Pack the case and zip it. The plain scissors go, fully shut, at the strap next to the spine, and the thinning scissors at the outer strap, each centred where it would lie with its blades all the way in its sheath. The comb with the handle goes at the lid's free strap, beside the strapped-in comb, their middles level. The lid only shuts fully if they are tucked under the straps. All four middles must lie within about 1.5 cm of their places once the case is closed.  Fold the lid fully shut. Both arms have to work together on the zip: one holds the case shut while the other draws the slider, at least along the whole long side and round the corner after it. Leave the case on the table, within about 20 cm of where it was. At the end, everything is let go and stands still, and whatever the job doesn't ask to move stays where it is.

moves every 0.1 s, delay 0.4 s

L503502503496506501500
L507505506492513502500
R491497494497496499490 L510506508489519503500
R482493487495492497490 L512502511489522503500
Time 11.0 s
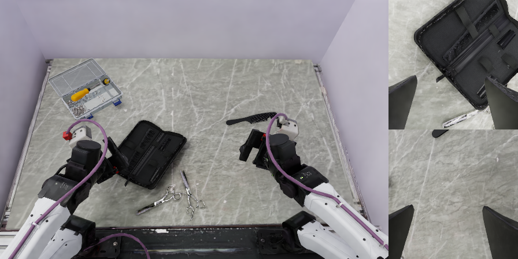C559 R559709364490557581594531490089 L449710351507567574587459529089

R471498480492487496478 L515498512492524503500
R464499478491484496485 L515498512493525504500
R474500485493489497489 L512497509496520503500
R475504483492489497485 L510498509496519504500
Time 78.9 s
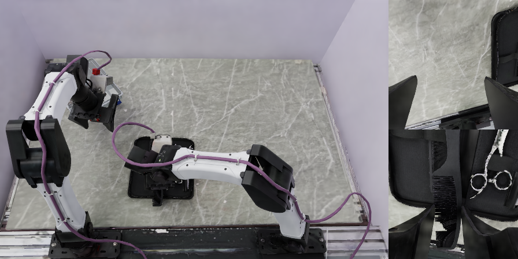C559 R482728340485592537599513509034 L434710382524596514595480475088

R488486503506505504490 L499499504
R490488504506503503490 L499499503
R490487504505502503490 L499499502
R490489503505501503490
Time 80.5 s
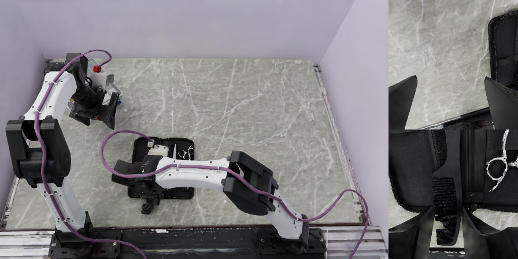C559 R477734336494592540599510491034 L435710384526595517594480472088

R498494503503500501490
R499494503
R499495502
R498495500
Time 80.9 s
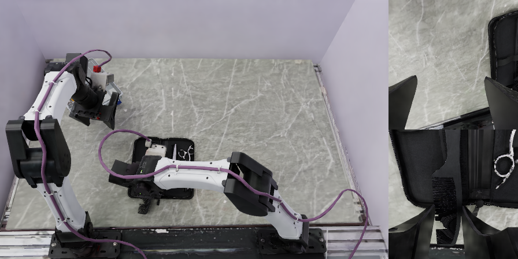C559 R475732336492591542599512491034 L435710384526595517594480472088

R498496500
R498496500
R499496500
R499496500
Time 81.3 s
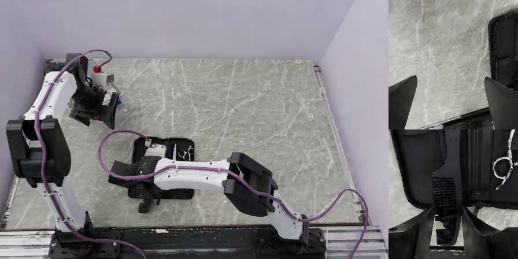C559 R475731336493590544599512491034 L435710384526595516594479473088

R500497499
R499497499
R499497499
R500497500
R500497500
R500497500
R500498500
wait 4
R499492490496496501490
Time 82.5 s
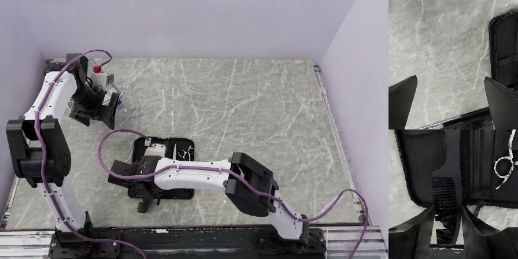C559 R475730336492589544599513492034 L435710384525595516594480473088

R497483481494493502490
R493482468489487504490
R490483459487484505490
R492491464488485504490
R494501466488486502490
R496509470488487501490
R497512472489488500490
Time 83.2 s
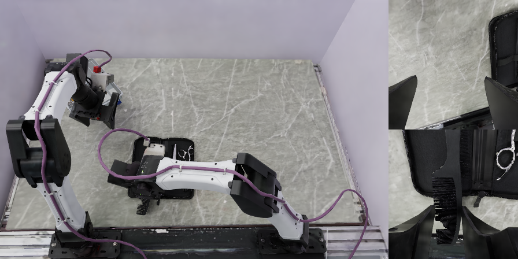C559 R473725331486591539599517498034 L435710384525595516594480473088

R498511477491490500490
R500515483493493499490
R502519489494495497490
R504522492495497496490
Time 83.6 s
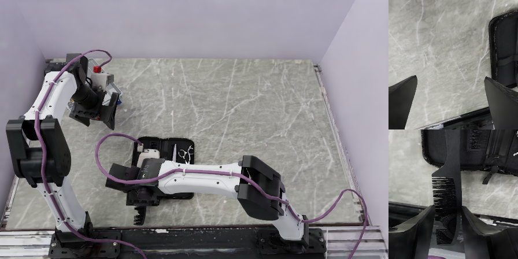C559 R471724324480593530598519505034 L435710384525595516594480473088

R504521493496497496490
R504524494496498496490
R505527494496498495490
R505529494496498494490
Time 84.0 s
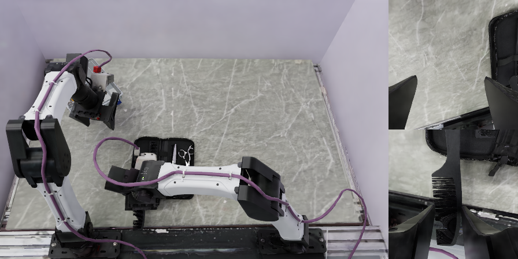C559 R471724321478594525597520510034 L435710384525595516594480473088

R506531494496498493490
R506531494496498494490
R506531494496498494490
R506529494496498494490
R505528494496498494490
R505528494496498494490
R505528494496498494490
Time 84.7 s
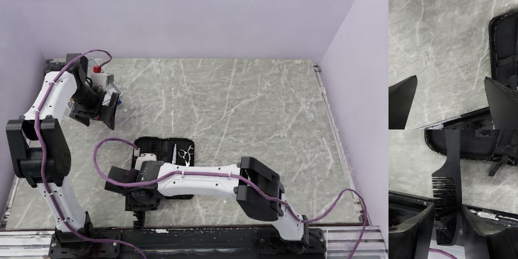C559 R471725321479594525598520510034 L435710384525595516594480473088

R505525494496498495490
R504516496497498497490
R501505498
hold
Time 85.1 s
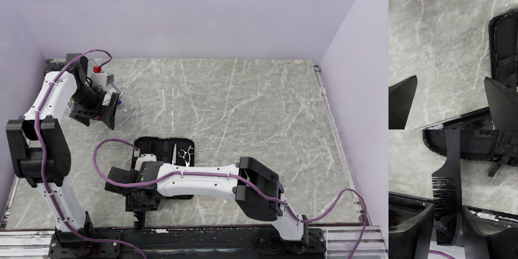C559 R471728320481595523598518510034 L435710384525595516594480473088

hold
hold
hold
hold
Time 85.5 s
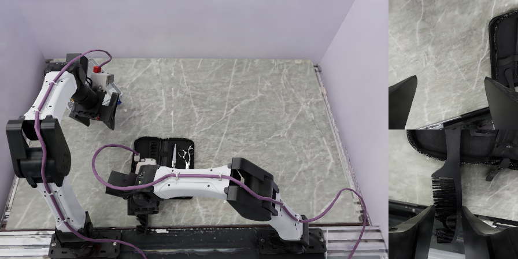C559 R472732319483596521598515511034 L435710384525595516594480473088

R500501505496500498490
R499503510492500497490
R497504513492501497490
R496503519493503497490
R496501521496504497490
R495499521498505497490
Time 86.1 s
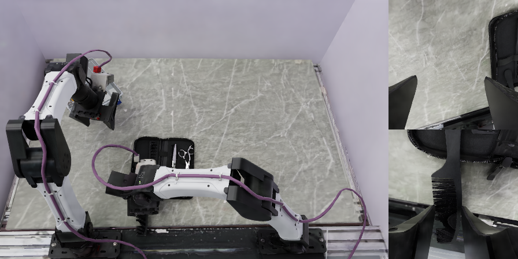C559 R472732318483597518598515512034 L435710384525595516594480473088

R495499521499505497490
R496499521500505496490
R497499523500505496490
R498499523500505496490
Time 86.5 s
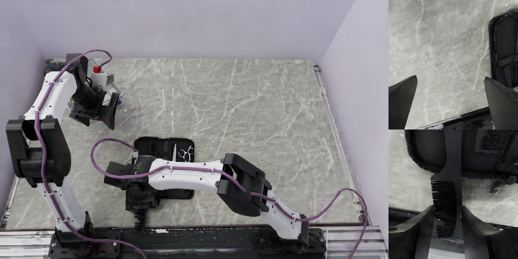C559 R470735323485598512599514509034 L435710384525595516594480473088

R500500523500505496490
R501500522501504496490
R502500521501504496490
R503500517502503497490
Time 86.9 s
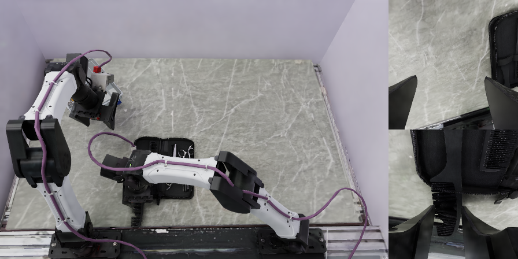C559 R468735326488599512599512506034 L435710384525595516594480473088

R503501517502503497490
R503501518502503497490
R502502520502504497490
R502502521503504497490
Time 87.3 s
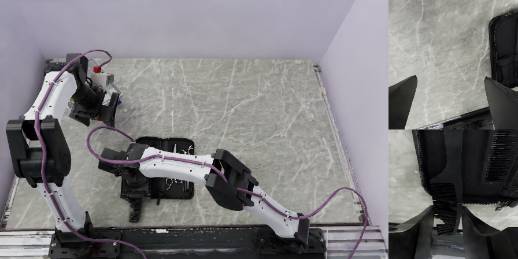C559 R466736330490599510599510503034 L435710384525595516594480473088

R503502519503503497490
R503502516503503497490
R504502515503503498490
R504501515504503498490
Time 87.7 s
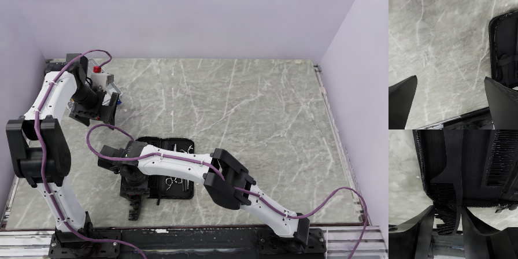C559 R466736332491599509600509502034 L435710384525595516594480473088

R504502515504503498490
R505502514504503498490
R504501514504502498490
R503501512503502498490
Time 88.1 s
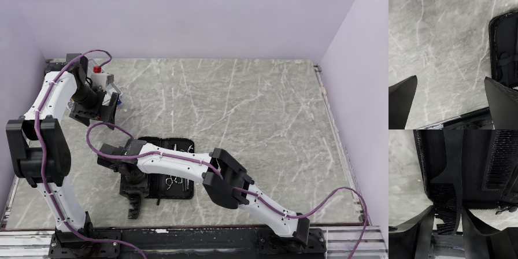C559 R466736332491599509600509502034 L435710384525595516594480473088

R502501508503501498490
R502501503
hold
hold
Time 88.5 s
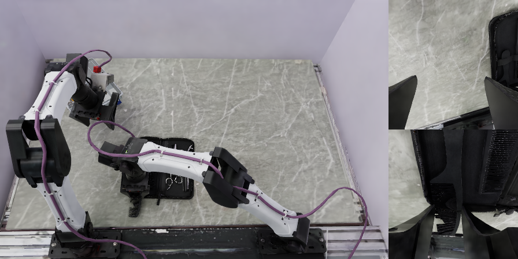C559 R466736334492599510600508500034 L435710384525595516594480473088

hold
R501501505
R501501511
R501501515501501498490
R500501519
R501501522
R501501522
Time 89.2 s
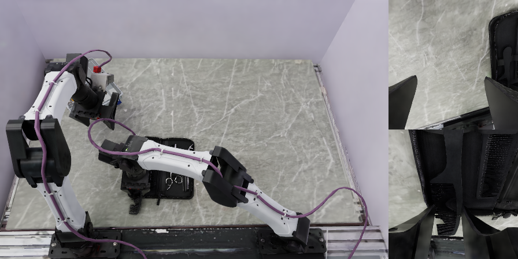C559 R466736336493599512600507500034 L435710384525595516594480473088

R501501520499500501490
R500500517499499502490
R500500515498499503490
R498500515498499504490
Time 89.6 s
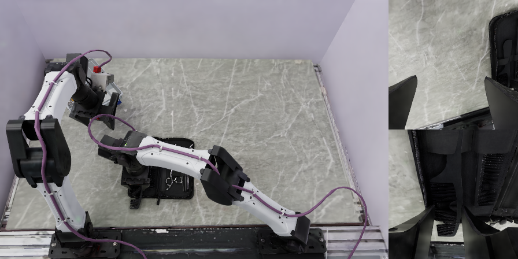C559 R467736341495599514600505499034 L435710384525595516594480473088

R496500515497499504490
R496500514497499504490
R496500512497499504490
R497500505497498504490
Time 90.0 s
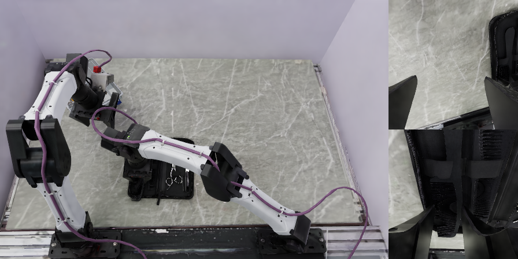C559 R467737347495599515600505498034 L435710384525595516594480473088

R496499504497498504490
R496500506497498504490
R496499508497498504490
R496499510497499504490
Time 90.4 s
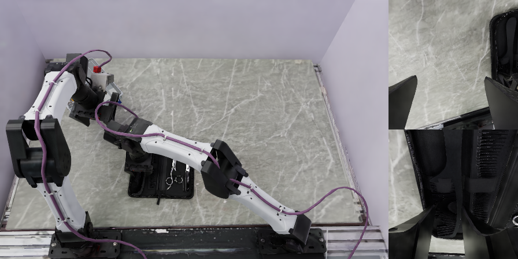C559 R468737352494599516600506498034 L435710384525595516594480473088

R496499508497499504490
R496499505497499504490
R496499503497499504490
R496499502497499504490
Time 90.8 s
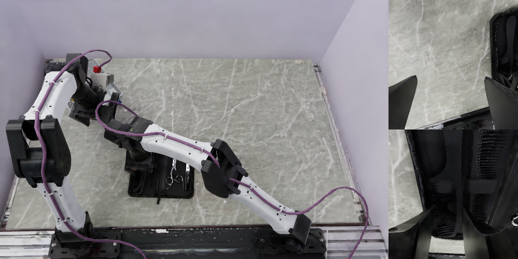C559 R468737353494599515600506498034 L435710384525595516594480473088

R496499502498499504490
R496499502498499504490
R496499502498499504490
R496499501498499503490
R496499501499499503490
R496499500
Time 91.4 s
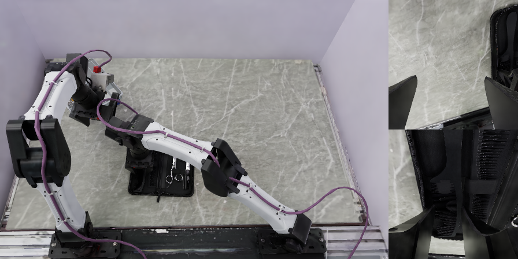C559 R468737354493599515600507498034 L435710384525595516594480473088

R496499499
R496499499
R496499499
R496499499
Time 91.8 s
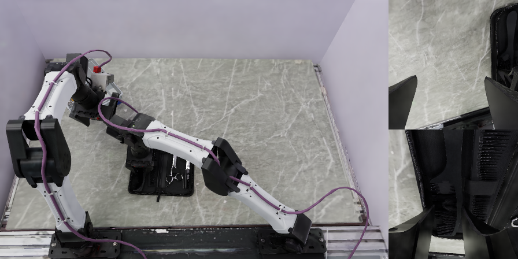C559 R468737355492599513600508499034 L435710384525595516594480473088

R496499502
R496498505501500503490
R496498505
R495498508501500503490
R495497511501500504490
R495497511502500504490
R495497510502500503490
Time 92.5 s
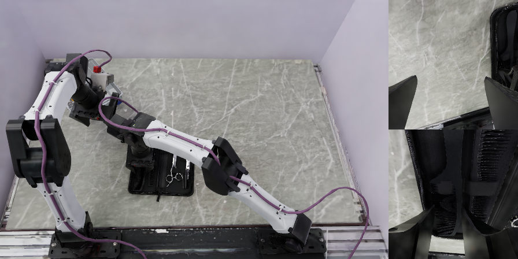C559 R467737355491599512600509499034 L435710384525595516594480473088

R495497507502500502490
R495498503
R495497502
R495497501
